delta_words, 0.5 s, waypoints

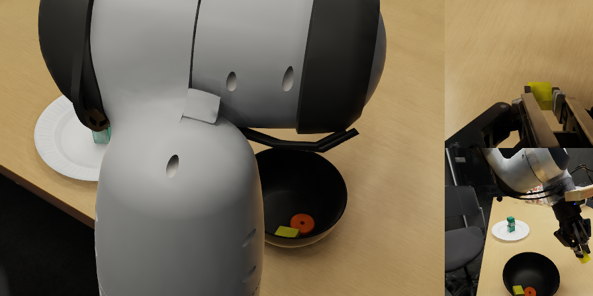R 187 735 715, 56 83 -6, -23 9 -97, 27. Camera 856, 0 77 64, 100 0 0

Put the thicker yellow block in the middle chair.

R right 57 down 47 away 66 tipnear 8 ccw 5 tipright 24 close 27
